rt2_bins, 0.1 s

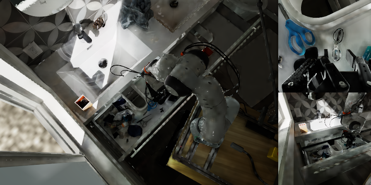R 394 -107 -218, 20 22 -95, 73 -68 -1, 40. Camera 266 345 1240, 14 -26 -95, -88 -48 0

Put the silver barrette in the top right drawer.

0 128 128 128 128 128 128 135
